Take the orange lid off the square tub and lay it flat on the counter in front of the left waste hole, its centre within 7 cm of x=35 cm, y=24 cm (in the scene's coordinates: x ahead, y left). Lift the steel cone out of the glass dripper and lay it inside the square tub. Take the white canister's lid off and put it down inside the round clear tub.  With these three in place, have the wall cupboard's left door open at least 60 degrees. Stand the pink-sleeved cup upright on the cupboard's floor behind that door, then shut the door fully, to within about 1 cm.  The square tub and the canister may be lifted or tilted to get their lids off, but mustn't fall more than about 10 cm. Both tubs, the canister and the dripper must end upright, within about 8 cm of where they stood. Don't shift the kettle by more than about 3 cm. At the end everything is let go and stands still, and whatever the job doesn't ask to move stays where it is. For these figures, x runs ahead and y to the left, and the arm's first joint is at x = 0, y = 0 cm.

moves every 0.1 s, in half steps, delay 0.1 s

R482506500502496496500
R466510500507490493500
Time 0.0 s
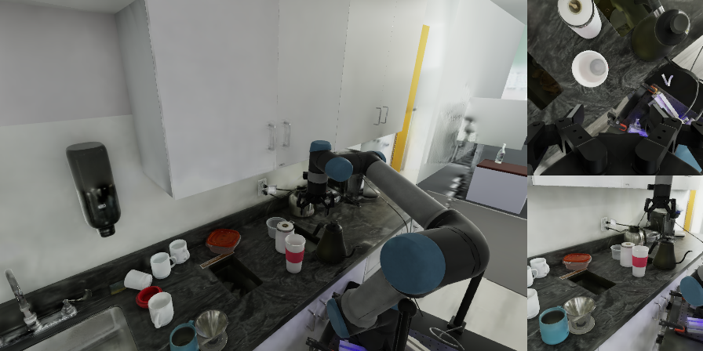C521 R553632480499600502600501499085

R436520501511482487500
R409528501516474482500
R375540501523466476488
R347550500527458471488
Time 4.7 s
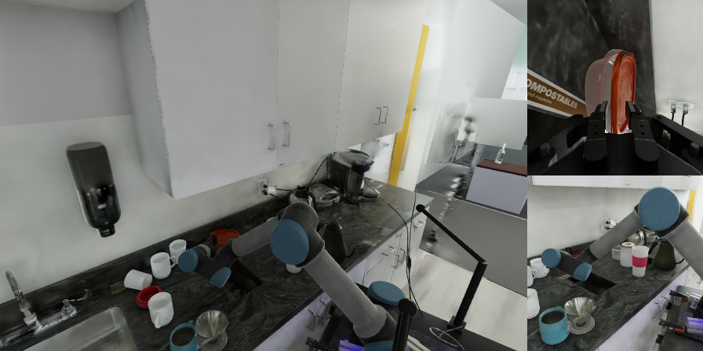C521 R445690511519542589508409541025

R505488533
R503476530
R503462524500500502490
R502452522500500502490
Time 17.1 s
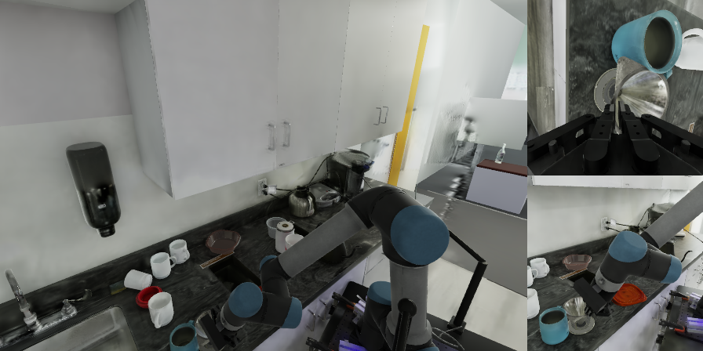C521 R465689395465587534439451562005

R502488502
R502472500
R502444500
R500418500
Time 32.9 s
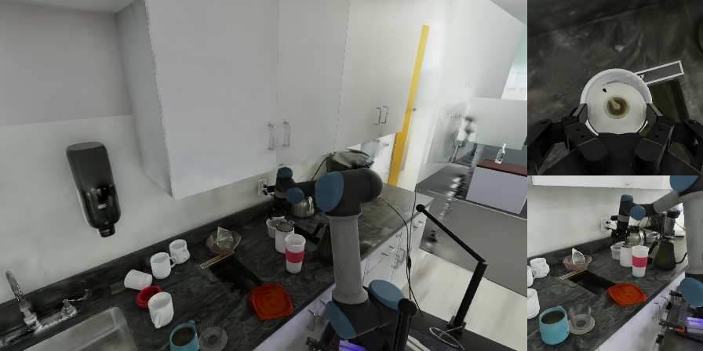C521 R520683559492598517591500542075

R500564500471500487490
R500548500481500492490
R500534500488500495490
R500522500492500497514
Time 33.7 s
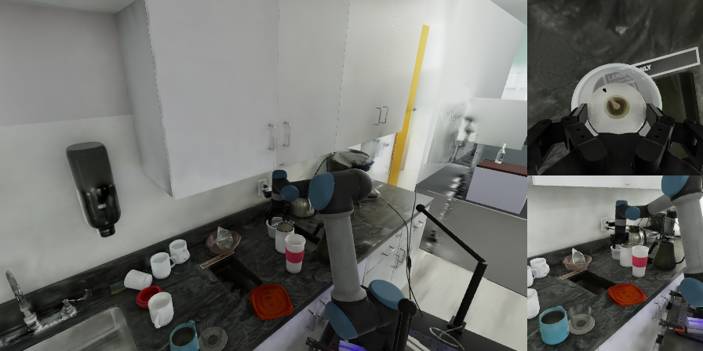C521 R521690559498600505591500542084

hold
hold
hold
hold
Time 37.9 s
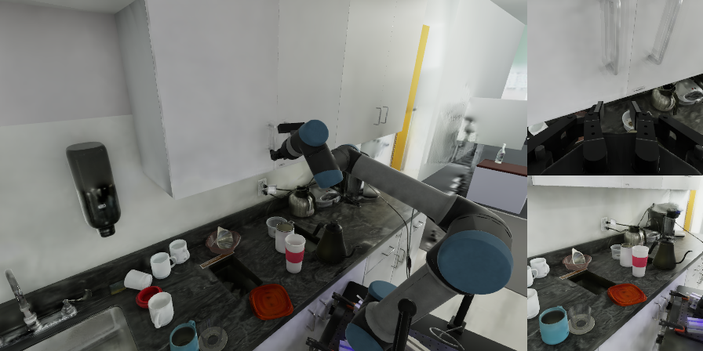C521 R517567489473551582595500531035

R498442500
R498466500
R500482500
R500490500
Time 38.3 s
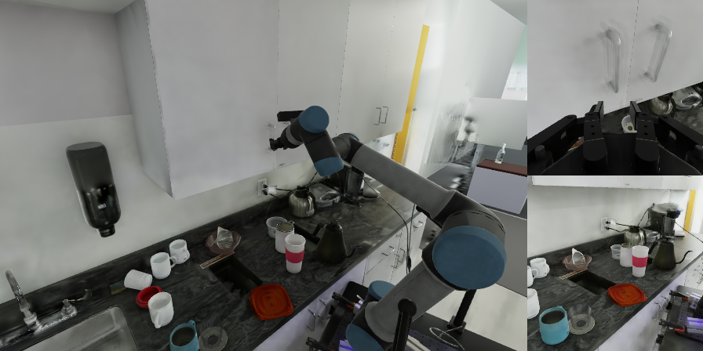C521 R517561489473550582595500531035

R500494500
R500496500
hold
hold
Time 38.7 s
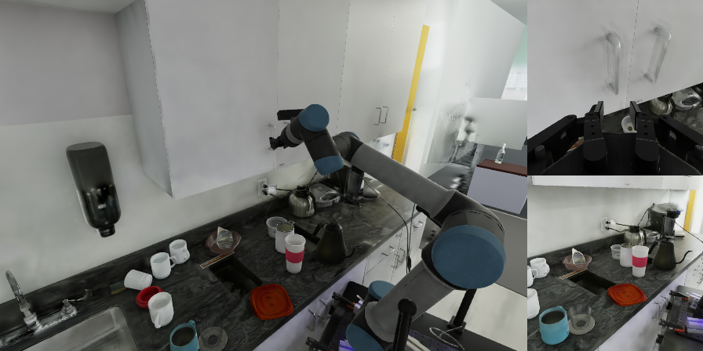C521 R517560489473550582595500531035

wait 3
R494502515
R491502529
R485500551
R479500566
R479498570
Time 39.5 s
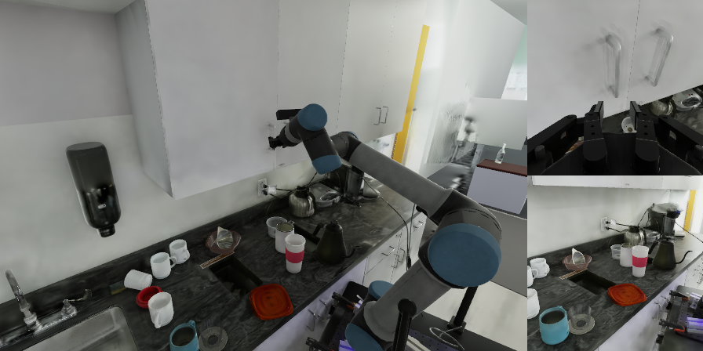C521 R515560493473550582595500531035

R481498570
R483498565500500500487
R486498561500500500487
R489498545500500500481
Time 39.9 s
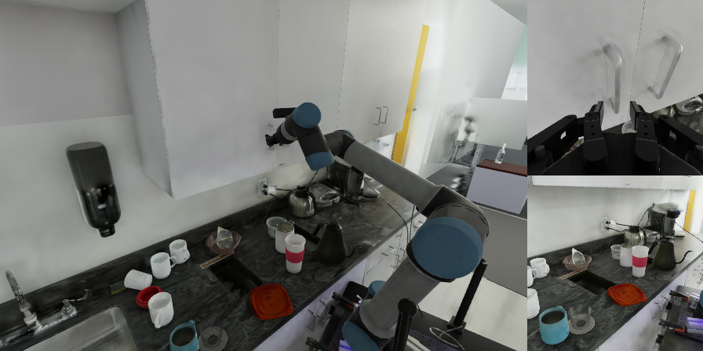C521 R513560501473550582595500531035

R493498529500500500481
R496498518500500500484
R499500510500500502489
R499500506500500502487
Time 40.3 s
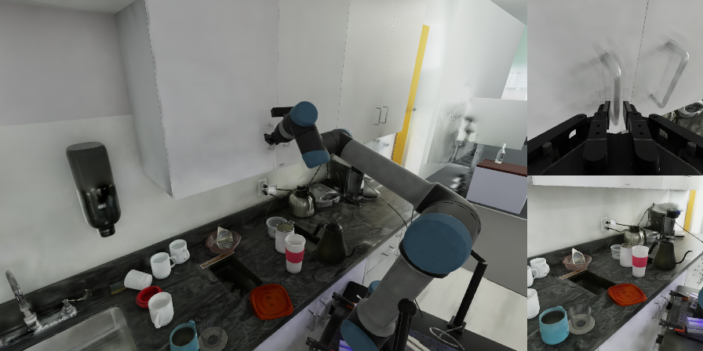C521 R512560504473550582595500531016

R500498504500500500489
R500500502500500500493
R500500500500500500495
R498500498500502500492
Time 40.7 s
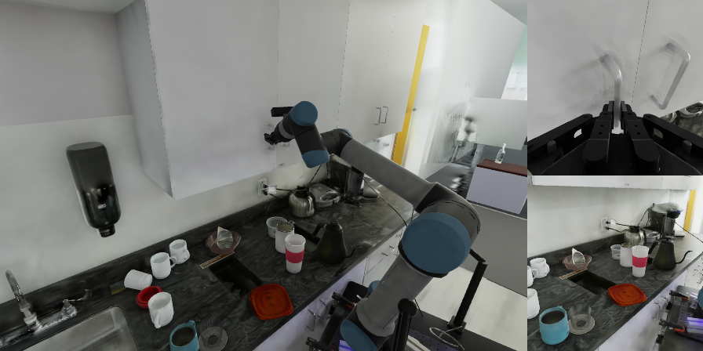C521 R512560505473550582595500531008

R498500498500502500492
R505500488500502500492
R512500477
R524500460
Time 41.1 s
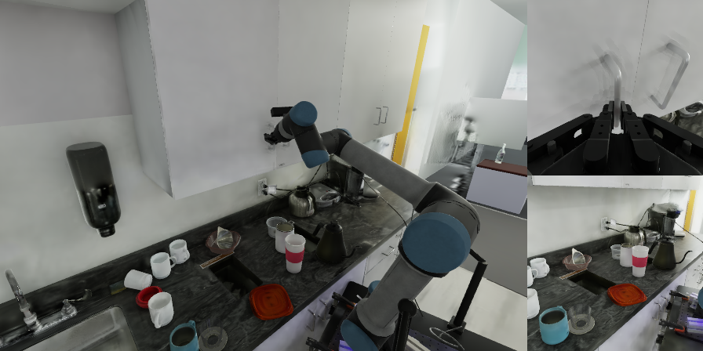C521 R512560504474550582595500531008

R534500445
R544500428
R549500415
R555500401
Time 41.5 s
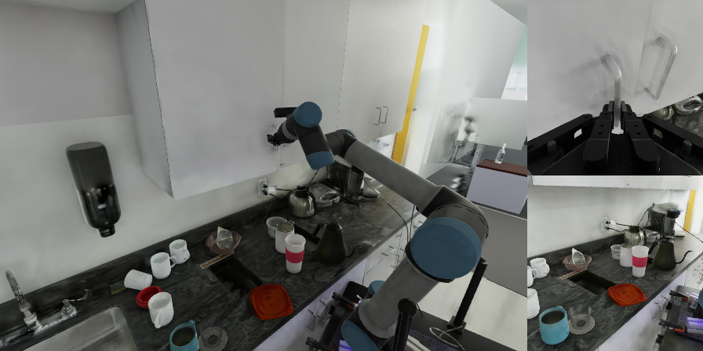C521 R516560498474550582595500530008

R556500391
R554500385
R553500381
R549500376
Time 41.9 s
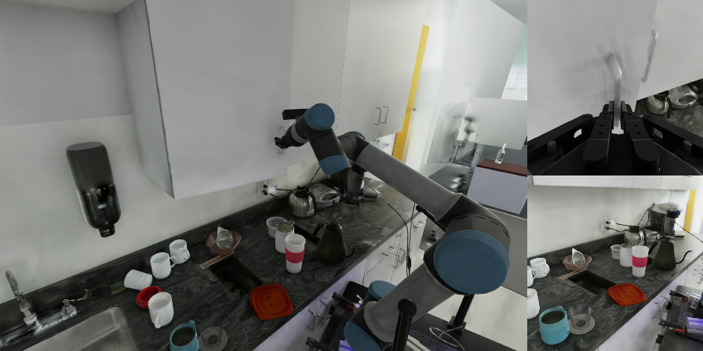C521 R523560486474550582595500530008

R545502374
R541502374500500500492
R538502371
R532502371
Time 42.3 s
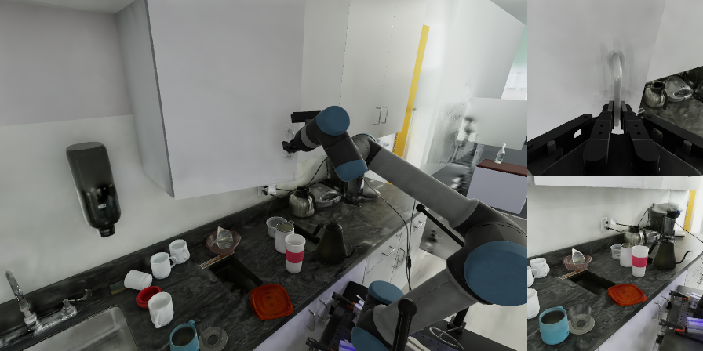C521 R528560471474550582595500530008

R528502370
R523502372
R517502371500496500492
R513502371500492500492
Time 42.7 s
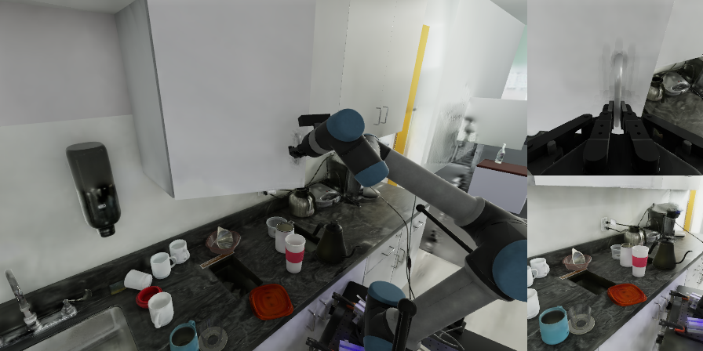C521 R531560456474550582595501530008

R509502370502488498492
R506502370502486498514
R501504371502486498506
R497504371500486498506
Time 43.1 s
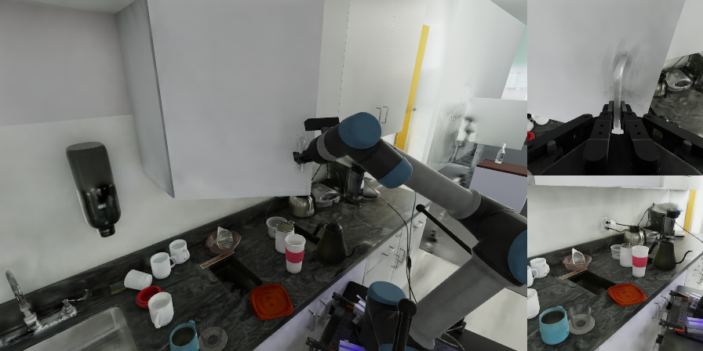C521 R531560441470550581594501534008

R493504373500486498506
R487502372500486498500
R483500372502486500500
R479500373502484500500
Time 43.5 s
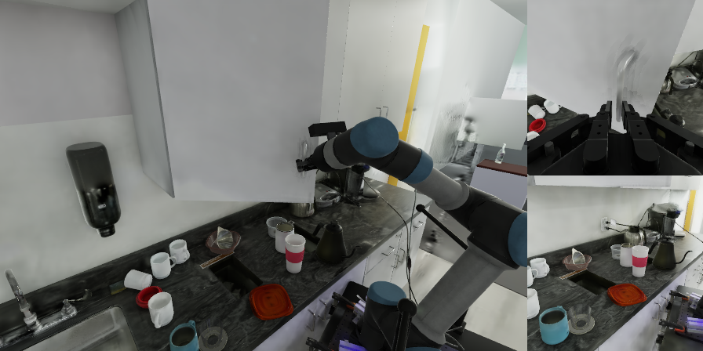C521 R530560425466551579592500539014

R473500373502484500500
R469500374502484500500
R463500375500482500500
R458500379500482500500
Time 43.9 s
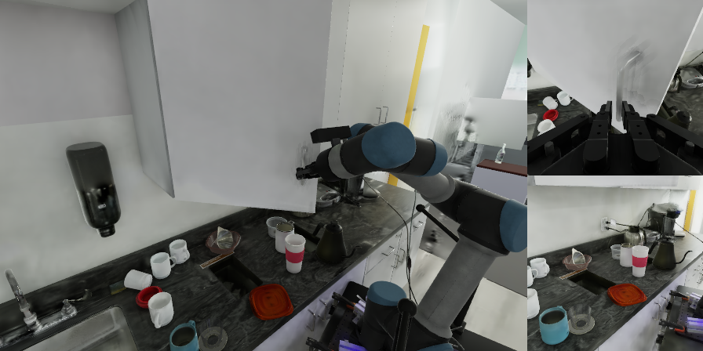C521 R527560411461550577589500545014

R456500383500482500500
R457500393502484500500
R458500403502486500500
R464500420502488500500
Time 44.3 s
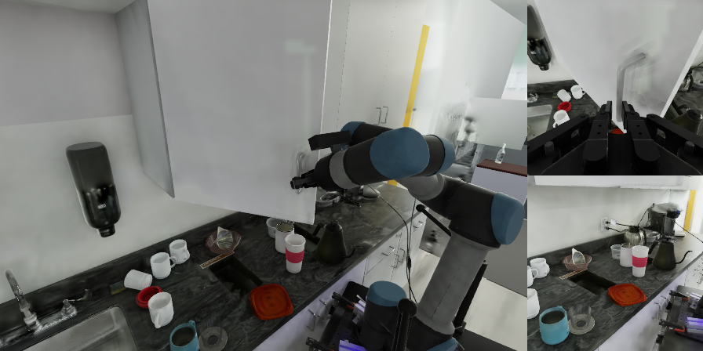C521 R521560397456550574586500551014

R469500432502490500500
R479500454500492500500
R487500470
R494500483
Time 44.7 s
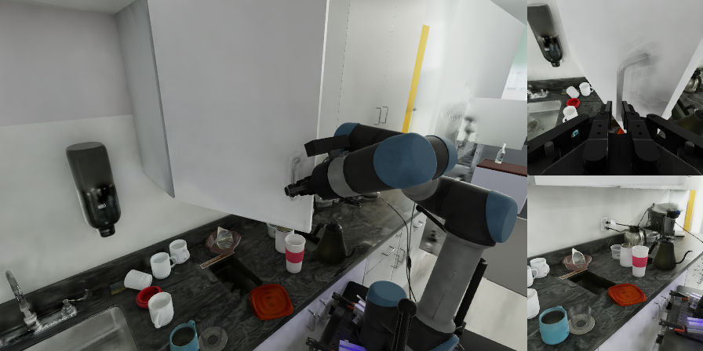C521 R518560390453550572584500554014

R497498492
R500498496
hold
hold
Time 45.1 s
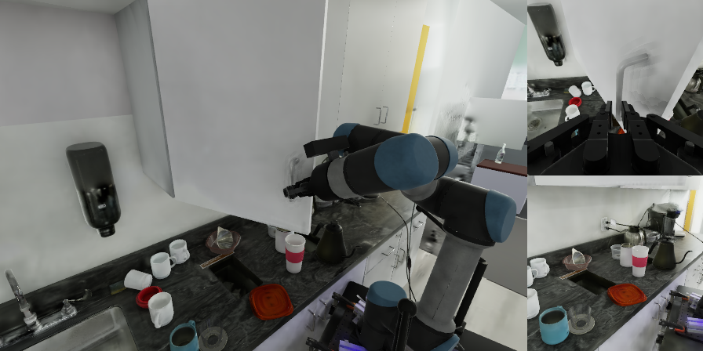C521 R517560388452550572583500555014

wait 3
R509492489500496500500
R517484476500490500500
R538478460500474498512
R556476449500460498512
R589496457498440496512
R616516470496422496512
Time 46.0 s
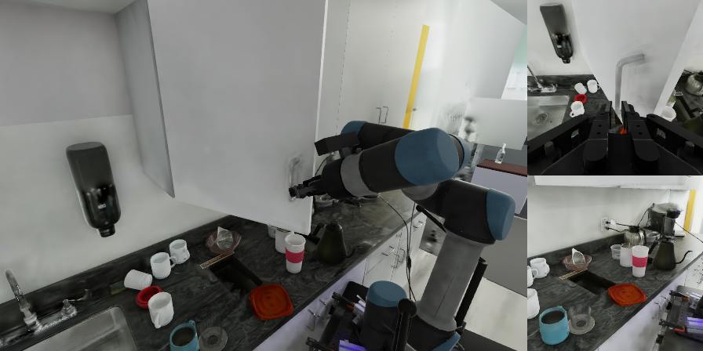C521 R522557384444551566576500565022

R631530518495428493500
R640538563493440491500
R619538615493472491500
R594536655495500493500
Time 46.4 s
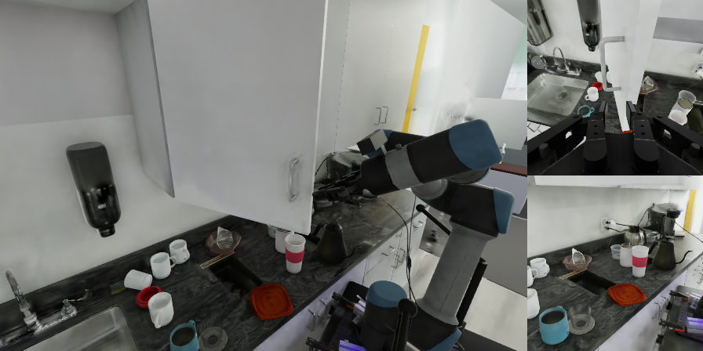C521 R538560387430554547555500583026

R556536677498528496500
R524534690502548500500
R503532679504556502500
R491530668504560504500
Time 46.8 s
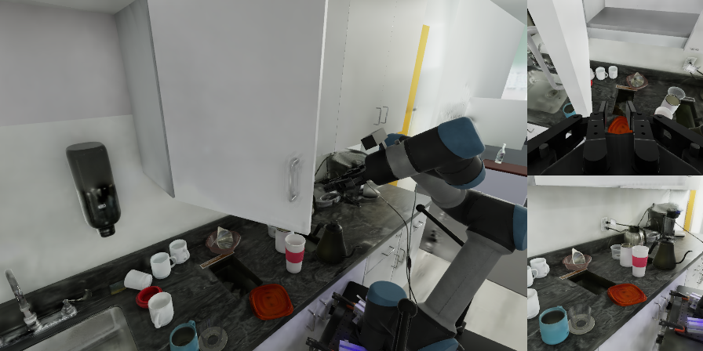C521 R544564408437555554565500576026

R487526639504552504500
R488522615504546504500
R492518580502532502500
R495512550502520500500
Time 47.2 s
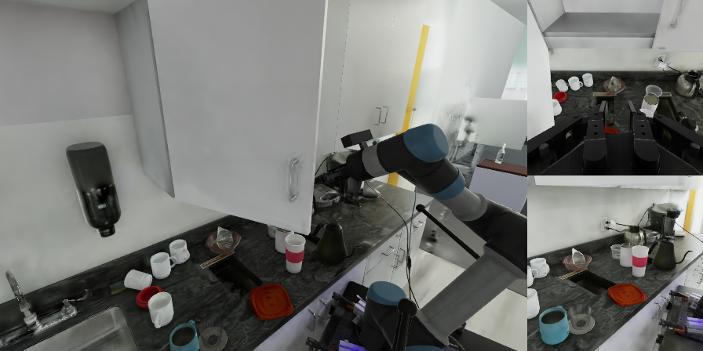C521 R542567424448553567579500561026

R497508528500510500500
R499506514
R499506506
R500506504
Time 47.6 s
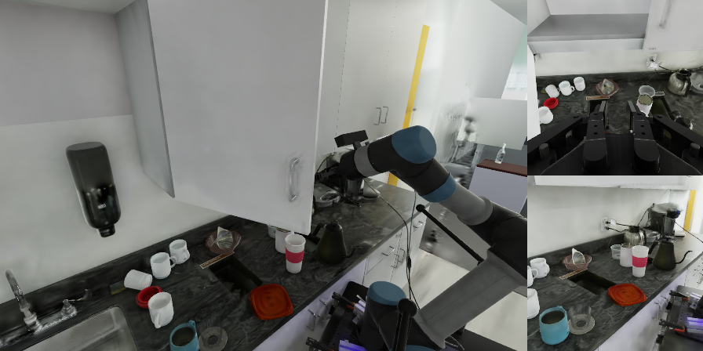C521 R542567427451553569582500557026

R498504502
hold
hold
hold
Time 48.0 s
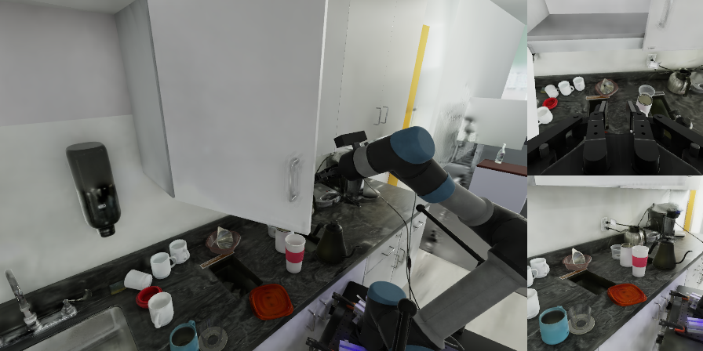C521 R542568428451553569582500557026

hold
R499516508502502500500
R498534516502504500500
R497564532502508500509
R495588544502512500509
R494620560504516502518
R492646574504518502518
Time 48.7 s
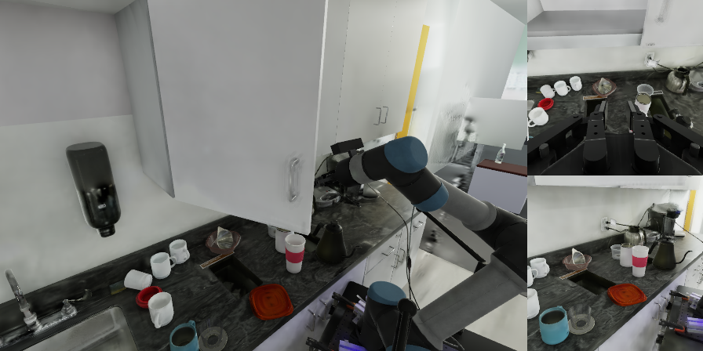C521 R541576432454553571584500554032

R491668584504522502522
R490684592506522503519
R490692595506524503523
R490696597506524503520
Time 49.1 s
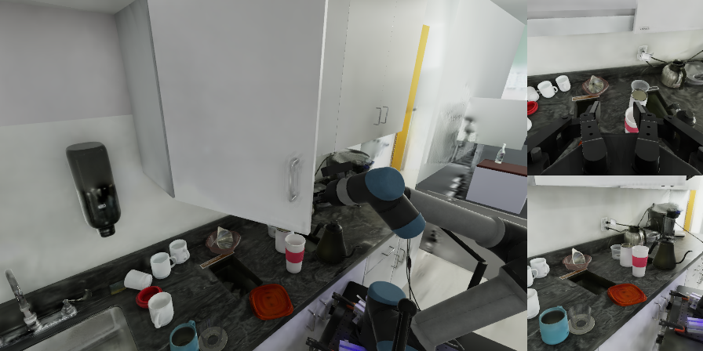C521 R540596442460551576588500547051

R492698600506524503523
R492700600506524503520
R494702594504526502513
R495706588504526502510
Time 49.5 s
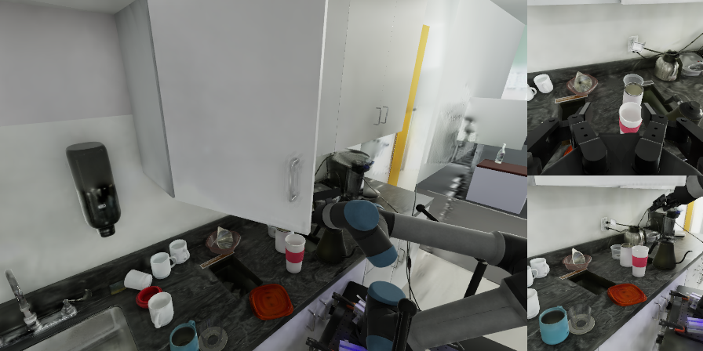C521 R538620454467549581593500537070

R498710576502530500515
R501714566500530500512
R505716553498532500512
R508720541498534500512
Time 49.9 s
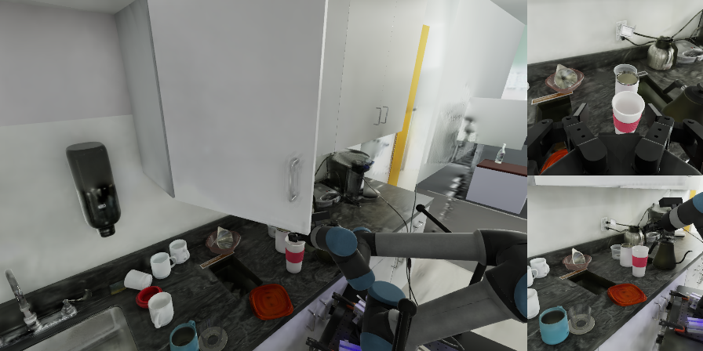C521 R537642462476548584596500528077

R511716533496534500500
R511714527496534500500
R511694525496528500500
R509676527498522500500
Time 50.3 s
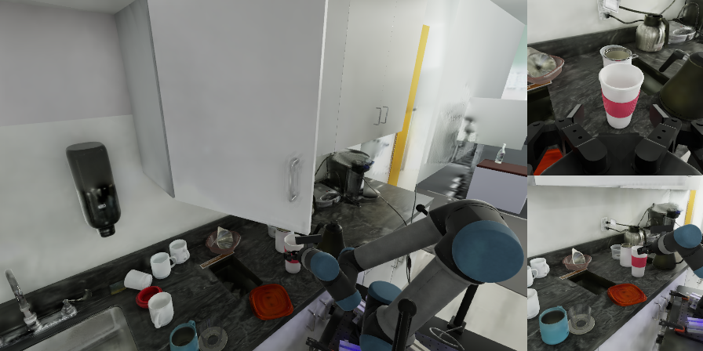C521 R537671467489550586599500512085

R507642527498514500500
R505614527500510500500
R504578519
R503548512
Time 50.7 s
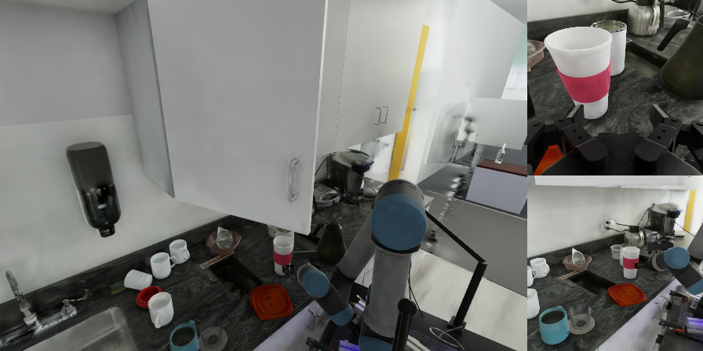C521 R538688470494550586600500507085

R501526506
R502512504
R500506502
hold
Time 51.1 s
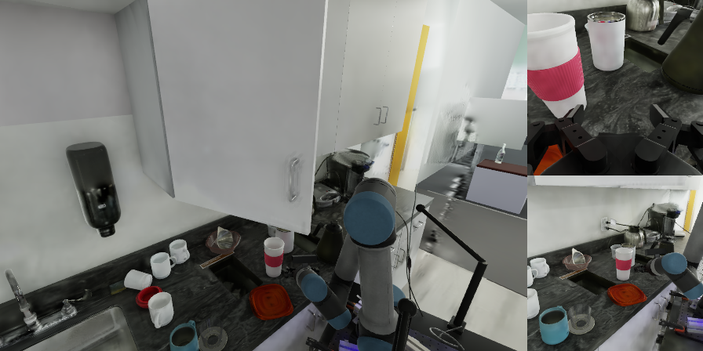C521 R538691471495550586600500506085

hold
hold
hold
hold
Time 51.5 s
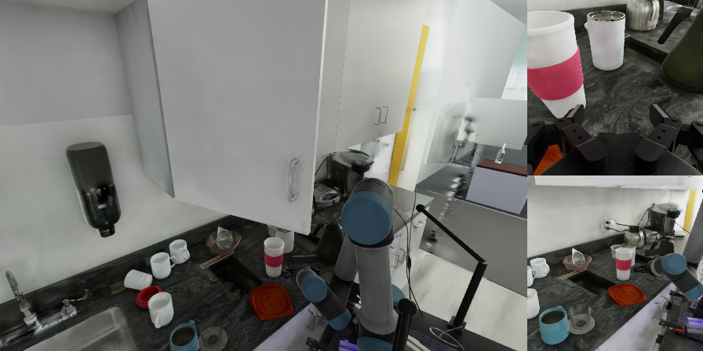C521 R538691471495550586600500506085

hold
R486498497500494500500
R473498493500490500500
R447498484500482500500
R428500478500474500500
R412500475500468500500
R402500472500466500500
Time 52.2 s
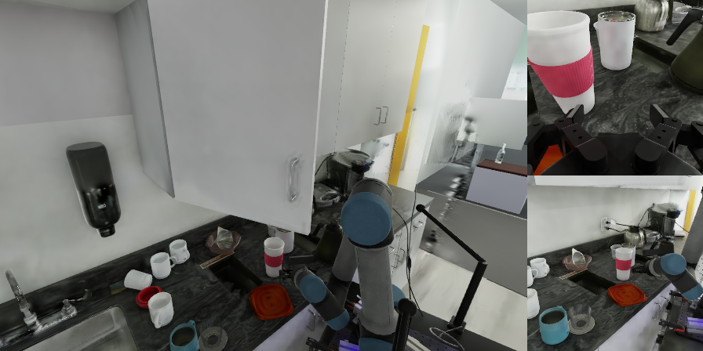C521 R532691469489550586599500513085

R410500473500468500500
R418500475500470500500
R442502482500478500500
R461502488500486500500
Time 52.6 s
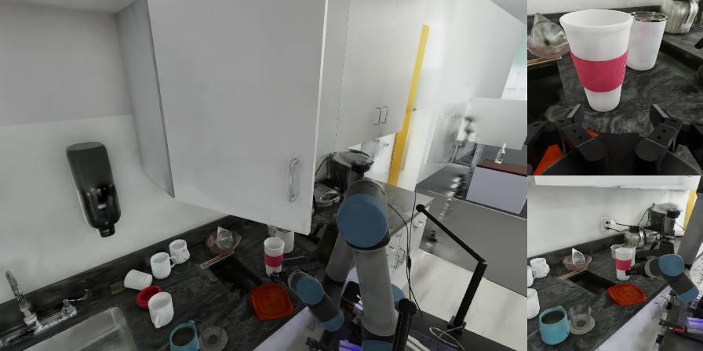C521 R522691467478550584597500526085

R479502492500492500500
R488500495
R494500497
R496500498
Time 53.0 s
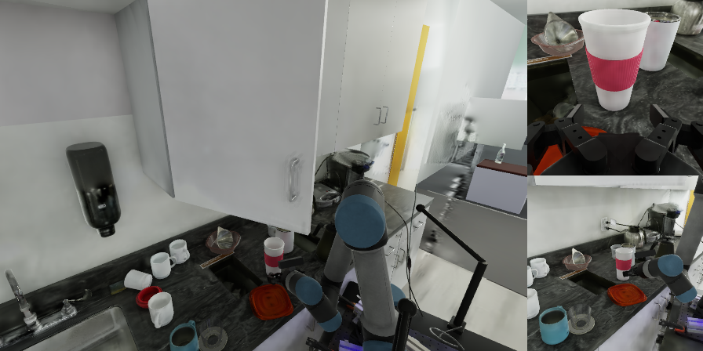C521 R519691466475550583596500529085

hold
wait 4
R497506514
R493514525
R487524545
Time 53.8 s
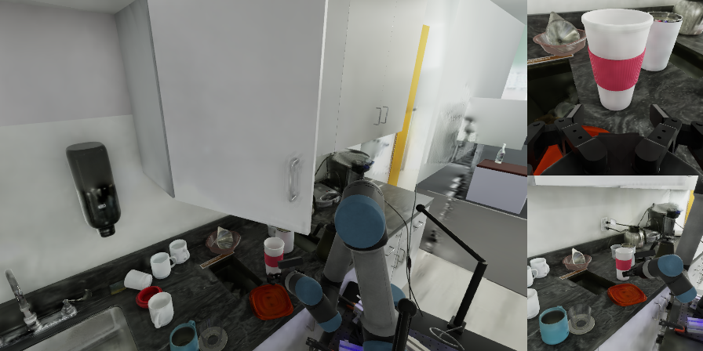C521 R519692466475550583596500529085

R481532562
R478532572
R478532578
R478526576
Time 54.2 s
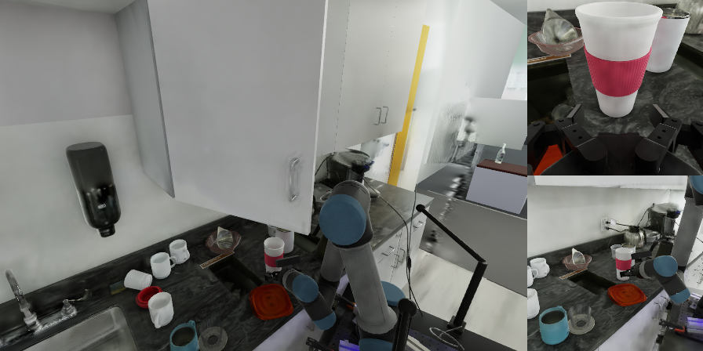C521 R516695473475550583596500529085

R478520574
R481516568
R483512565
R487508549
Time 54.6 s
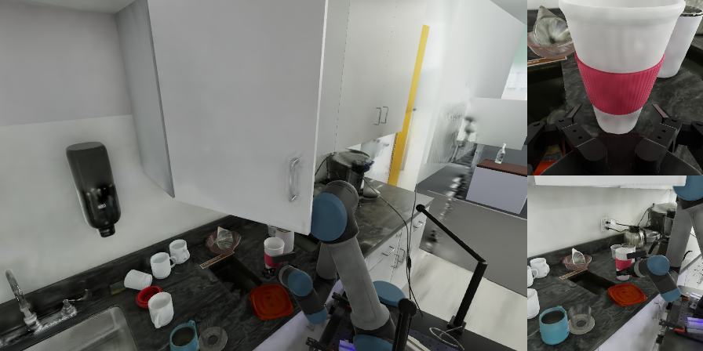C521 R514697482475550583596500529085

R492506533
R496504520
R499502510
R501500506500500500460
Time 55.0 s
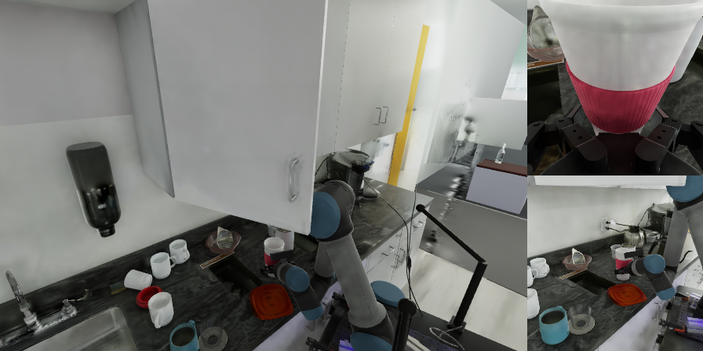C521 R512698485475550583596500529085

R502500504500500500460
R502500502500500500460
hold
R502500500500500500460
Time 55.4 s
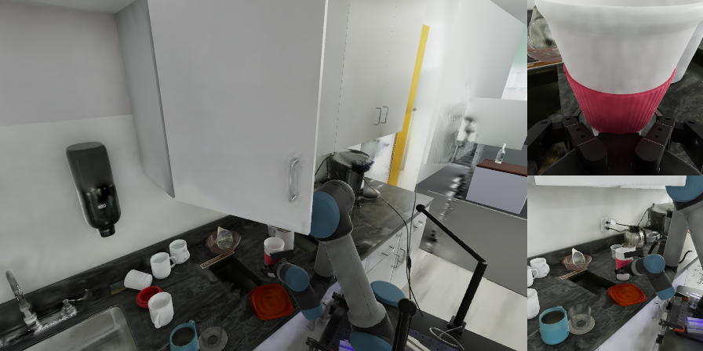C521 R512698486474550583596500530073

R500500500500500500460
R500482498500500500460
R500462498500500500460
R500432498
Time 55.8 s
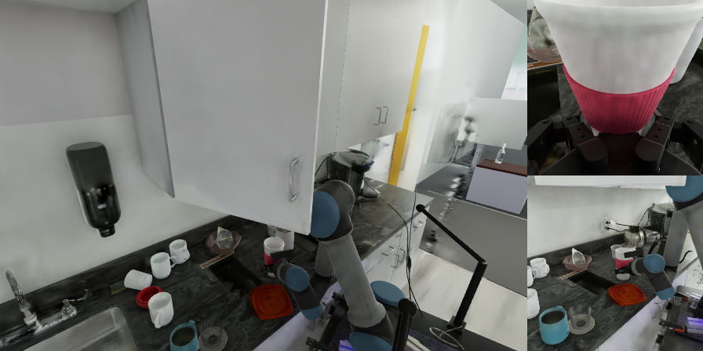C521 R513697486474550583596500530073

R500404498
R500398498
R500400498
R500424498
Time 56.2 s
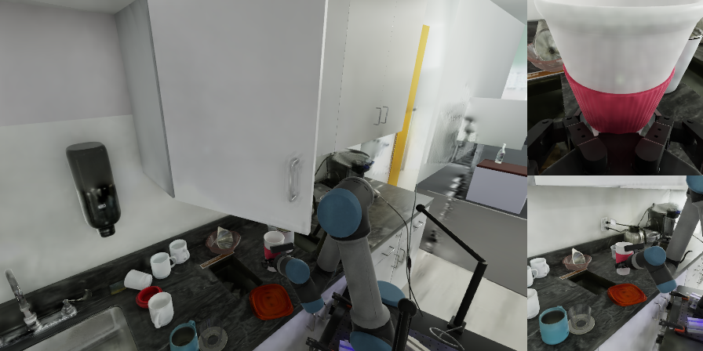C521 R513687486475550583596500530073

R500448498
R500468500
R500482500
R498488500
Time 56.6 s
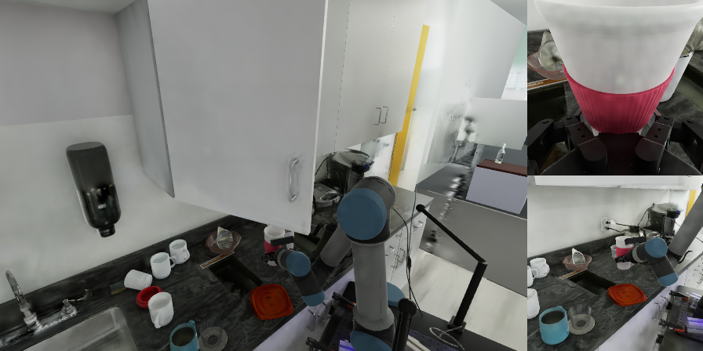C521 R513682486475550583596500530073

R498492500
R498496500
hold
hold
